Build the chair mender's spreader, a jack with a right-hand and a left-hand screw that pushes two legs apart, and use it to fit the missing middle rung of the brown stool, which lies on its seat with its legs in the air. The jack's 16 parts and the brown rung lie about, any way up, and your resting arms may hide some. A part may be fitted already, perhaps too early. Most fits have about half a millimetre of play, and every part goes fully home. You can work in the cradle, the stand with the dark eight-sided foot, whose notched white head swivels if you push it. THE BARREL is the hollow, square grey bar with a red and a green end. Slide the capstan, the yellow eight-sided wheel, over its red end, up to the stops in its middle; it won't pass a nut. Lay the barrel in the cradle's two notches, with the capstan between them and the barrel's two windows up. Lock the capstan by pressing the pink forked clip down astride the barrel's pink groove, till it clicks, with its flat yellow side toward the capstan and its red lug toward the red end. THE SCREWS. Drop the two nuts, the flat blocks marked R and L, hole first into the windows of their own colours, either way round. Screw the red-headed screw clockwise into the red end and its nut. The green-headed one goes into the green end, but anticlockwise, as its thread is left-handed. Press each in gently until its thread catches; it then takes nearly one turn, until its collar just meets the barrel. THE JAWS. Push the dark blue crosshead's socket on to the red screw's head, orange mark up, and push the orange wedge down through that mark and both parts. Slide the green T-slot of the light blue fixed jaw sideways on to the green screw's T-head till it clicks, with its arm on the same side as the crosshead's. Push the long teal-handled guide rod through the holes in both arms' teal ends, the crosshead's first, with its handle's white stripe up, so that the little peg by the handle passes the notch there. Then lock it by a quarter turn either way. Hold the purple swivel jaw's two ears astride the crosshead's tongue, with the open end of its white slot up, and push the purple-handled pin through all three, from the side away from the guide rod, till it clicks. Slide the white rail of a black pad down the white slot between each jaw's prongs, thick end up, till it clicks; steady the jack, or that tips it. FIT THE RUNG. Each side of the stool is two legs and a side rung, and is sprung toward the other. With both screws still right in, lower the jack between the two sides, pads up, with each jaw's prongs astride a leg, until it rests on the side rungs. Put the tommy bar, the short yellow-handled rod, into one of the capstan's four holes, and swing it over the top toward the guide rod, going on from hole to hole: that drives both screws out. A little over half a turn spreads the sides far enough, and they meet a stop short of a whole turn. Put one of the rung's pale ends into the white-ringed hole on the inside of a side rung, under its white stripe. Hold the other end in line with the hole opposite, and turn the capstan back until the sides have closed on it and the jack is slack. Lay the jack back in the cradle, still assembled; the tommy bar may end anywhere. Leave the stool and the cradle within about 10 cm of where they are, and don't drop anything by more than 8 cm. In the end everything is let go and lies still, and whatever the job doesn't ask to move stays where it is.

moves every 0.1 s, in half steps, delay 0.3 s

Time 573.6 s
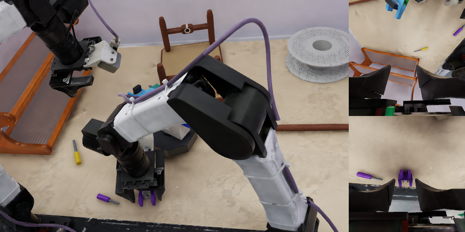C547 R456673349501599517600499499060 L421622404510597521489522403077

hold
R502500500498498500464
R502500500498500500464
R502500500498500500474
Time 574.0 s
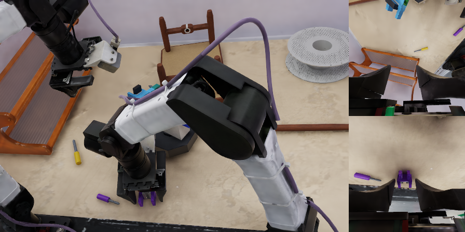C547 R457674348501599517600499499060 L421622404510597521489522403077

R502500498498500500488
R502500498498500500488
R502500500498500500488
R502470498
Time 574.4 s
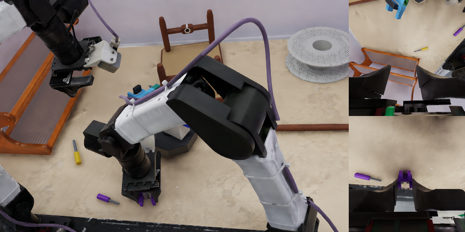C547 R457674348501599517600499499037 L421622404510597521489522403077

R500440498
R498442498
R494446501
R496460501
R496464501
R491464502505500507490
R489464504504500509490
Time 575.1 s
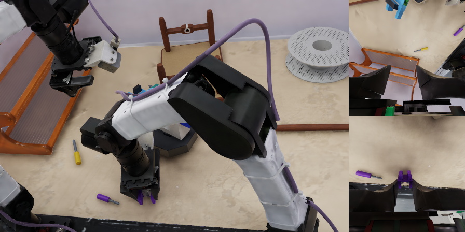C547 R457671348503599515600497499037 L421622404510597521489522403077

R487466504504500509490
R489474504503500507490
R493490503
hold
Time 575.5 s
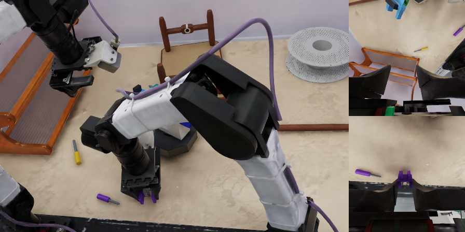C547 R458669348503599516600497499037 L421622404510597521489522403077

R505508497
R502508498
R502508498
R502508498
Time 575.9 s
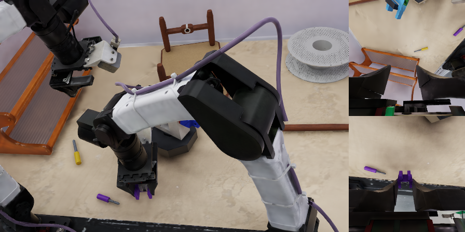C547 R456666349500599517600500499037 L421622404510597521489522403077

R502508498
R502508498
R502508498
R502508498
R502508498
R502508498
R502506498
R502506498
R502504498
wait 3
R498478500499486504490
R496454501497470506490
R515434507496456509490
R530412512496448513490
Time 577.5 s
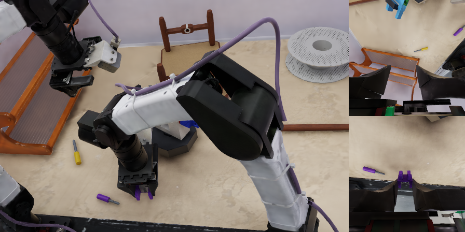C547 R456666349501599517600499499037 L421622404510597521489522403077

R551404522497450518490
R569406525499450518490
R570426517497456514490
R577444512496456509490
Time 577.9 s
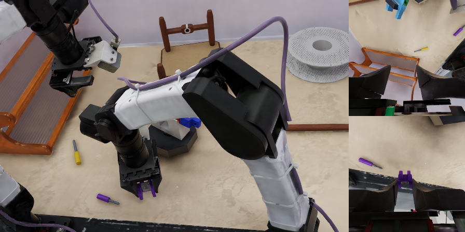C547 R459662349497599513599501517037 L421622404510597521489522403077

R577452514497456508490
R584452518496456509490
R559458511498466510490
R561458513500466510490 L501518486491504494463
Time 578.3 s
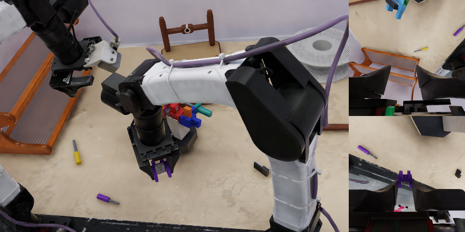C547 R470652353489599509594507534037 L421622404510597521489522403077

R563462512498464510490 L499534471483510491463
R578462518498460510490 L498552457476516485473
R562466515500470510490 L495548460479512490500
R562470515500466510490 L500550457478514488500
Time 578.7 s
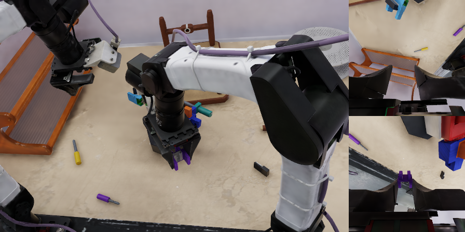C547 R480648356486599506588510547037 L422622403512597520488522403055

R562474517498464510490 L506550456477516483500
R574474528498460512490 L504560444473518481500
R559476523500470510490 L502548454476514485500
R534490537502466513490 L505550448475516481500
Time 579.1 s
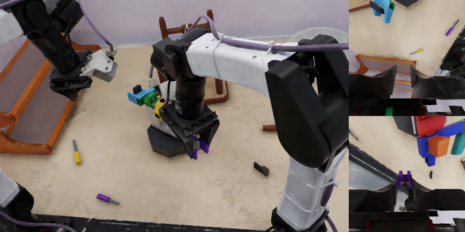C547 R491645360483599502581513557037 L421627398518598511483514402040

R513504553501462514490 L511552441474518475500
R503510562501464514490 L506558436472518475500
R501508551502476511490 L510560425471518470500
R493496529504482509490 L516558422470520464500
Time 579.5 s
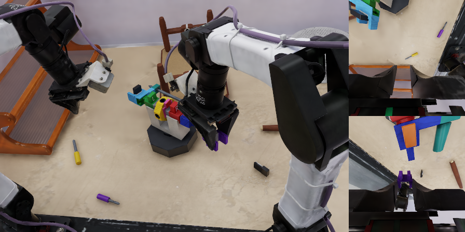C547 R501645365481598497574516566037 L421633392525597501477507403040

R487482518508488512490 L515552430473516469500
R487480516508494512490 L518550426474516465500
R487482514506496509490 L522550423475516461500
R487482514506498509490 L519544428476512465500
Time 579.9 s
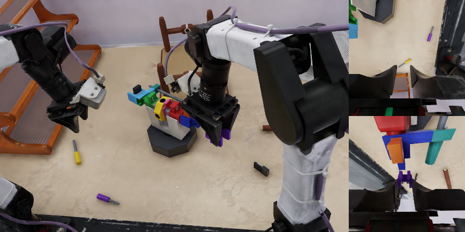C547 R503649370480598492566519573037 L421641383536592487470499405040

R492484513507498507490 L520544422475512461500
R495488507505500505490 L525544421476510455500
R500494502 L521540429477508461500
R500494502 L522540423477506457500
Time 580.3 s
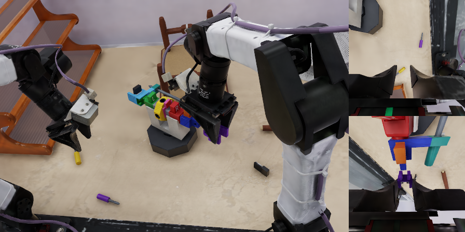C547 R501647371478597493564520575037 L422648374548585477463496407040

R500494502 L527534430480504456500
R500494502 L523534429481502458500
R500494502 L522530437483502462500
R500496502 L521524451486500467500
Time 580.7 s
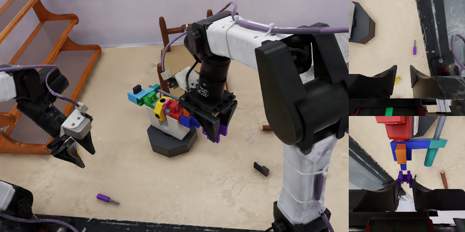C547 R501647371477597493563520575037 L424654365560574470459496409040

L516524456487500471500
L514522458486498475500
L511518461488498479500
L511514463487498481500
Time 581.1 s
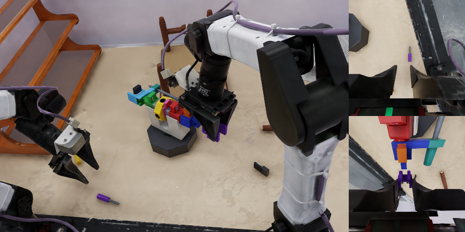C547 R501646372476597495563520575037 L426659358569563466458498409040

L508512465487498483500
L508512467485498483500
L507514465484496485500
L507512465484496487500
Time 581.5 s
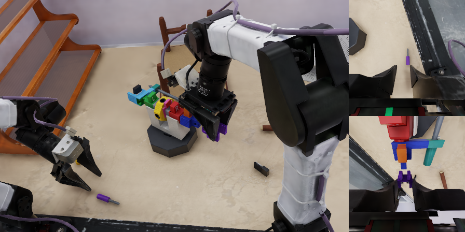C547 R501646372476597495563520575038 L426662355574558466457501410040

L504508466483498491500
L503504472483498491500
L503500474485498493500
L503502474483496493500
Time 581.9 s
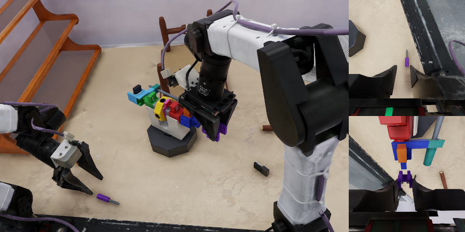C547 R501646372476597495563520575038 L427664354576555466457503410040

L503502472483496495500
L500502476485498495500
L501502482488498498500
L500500490490498498500
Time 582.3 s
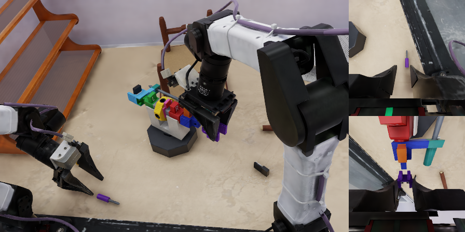C547 R501646372476597495563520575038 L427664353577553465457503410040

L498500491494500501500
L497500493
L497500495
hold
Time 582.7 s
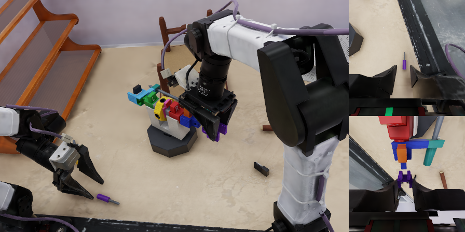C547 R501646372476597495563520575038 L428664351579550464458500409040

hold
hold
hold
hold
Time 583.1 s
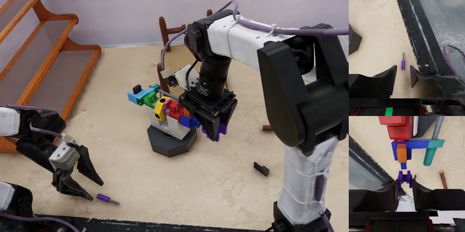C547 R501646372476597495563520575038 L428664350579549463458498409040

hold
L499508504502500500495
L501516506502498500495
L499524506
L501528506
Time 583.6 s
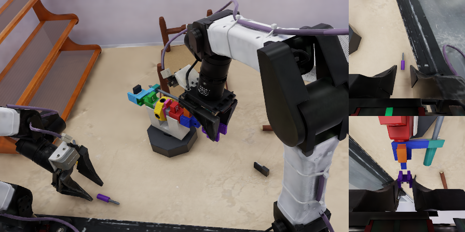C547 R501646372476597495563520575038 L427664350579549463458498409040

L501528506
L501526508
L501526508
L501526508
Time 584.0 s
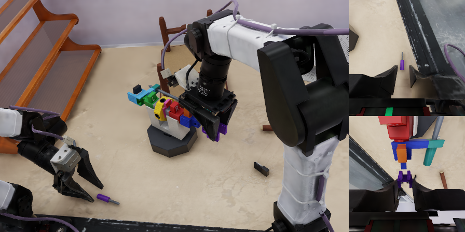C547 R501646372476597495563520575038 L427666350578549462458496409036

L501524508
L501518508
L501512508
L501508508
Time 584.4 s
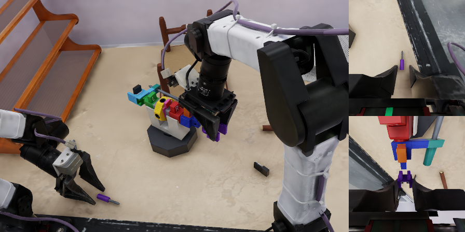C547 R501646372476597495563519575038 L427669350578549462458496409036

L501506506
L499506504
L500504502
hold
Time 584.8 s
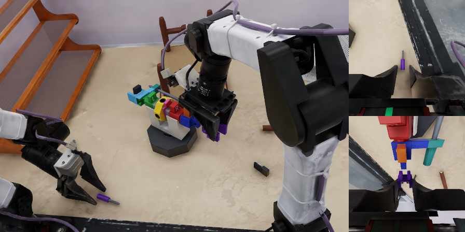C547 R501646372476597495563519575038 L428670350579549463458498409036

hold
hold
hold
L498500498500500502464
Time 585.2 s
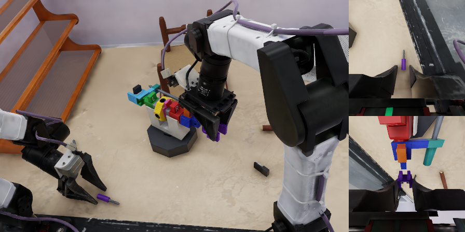C547 R501646372476597495563519575038 L428671351579550464459499409036

L498500498500502502464
L498500498500502500477
L498500500500502500489
L498500500500502500489
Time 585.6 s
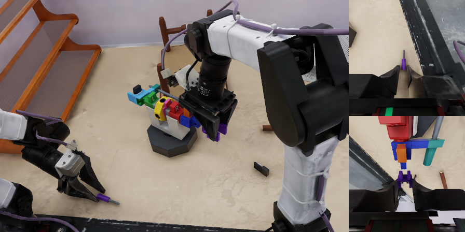C547 R501646372476597495563519575038 L428671351579550464459498409018

L498500500500502500489
L500486500
L500470500
L500456502
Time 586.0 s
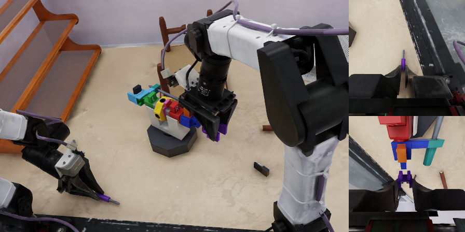C547 R501646372476597495563519575038 L428671351579549464459498409012

L502442509506500499490
L502454509506500499490
L501470504
L502486500
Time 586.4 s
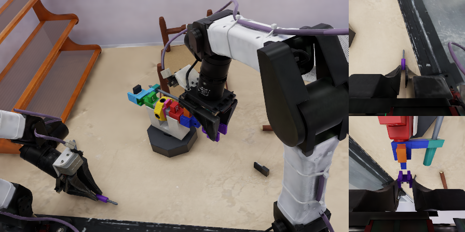C547 R501646372476597495563519575038 L427668350579549463459497409012

L503490505
L503490507
L502490509
L502492509
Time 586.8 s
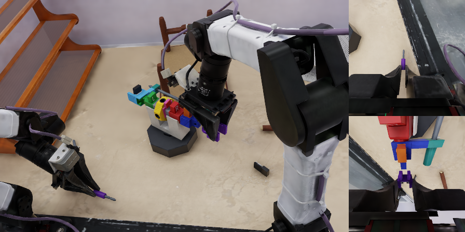C547 R501646372476597495563519575038 L427664350579550464459498409012

L503494507
L501496504
hold
hold
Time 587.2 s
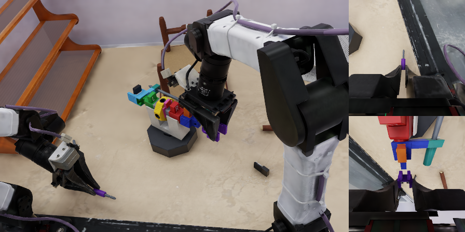C547 R501646372476597495563519575038 L427664351579550464459499409012

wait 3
L496480524509490504490
L489462547519480508490
L489460547519480508490
L502458543521472510490
L517466530518468515490
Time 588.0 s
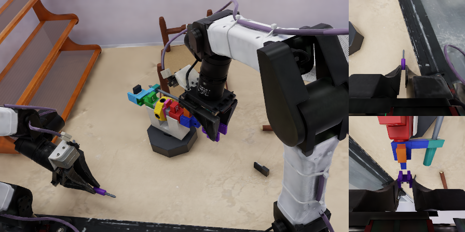C547 R501646372476597495563519575038 L427662352579551466460501408012

L535462529523462517490
L548460535528456515490
L557468543526448515490
L562474550528440515490
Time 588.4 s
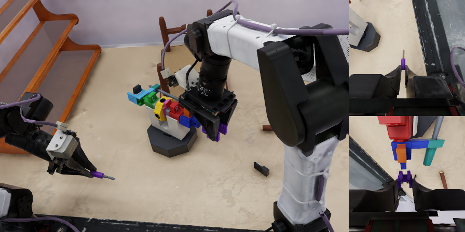C547 R501646372476597495563519575038 L428654358579559483470513406012

L569474555530434514490
L576460563539430509490
L585446568546428504490
L593434570549428499490
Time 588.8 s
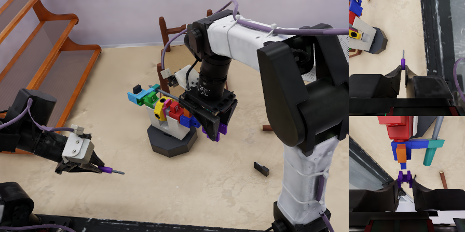C547 R501646372476597495563519575038 L436649356574568499477524406012

L596432564552430495490
L597432557552432493490
L597432548552436491490
L596432540552438491490
